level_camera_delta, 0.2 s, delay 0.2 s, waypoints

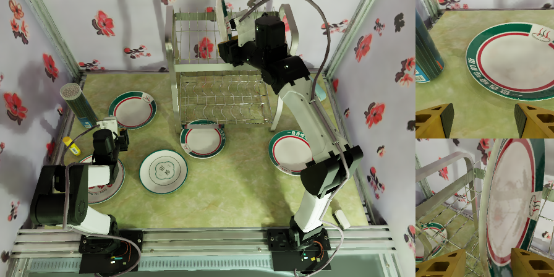R 64 541 643, -52 34 78, 83 -1 56, 36. L -344 870 544, -18 42 89, 98 8 16, 54. Camera 951, 1 86 51, 100 -1 0

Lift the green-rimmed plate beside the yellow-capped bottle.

R540500440499507485494 L502488492493493479477
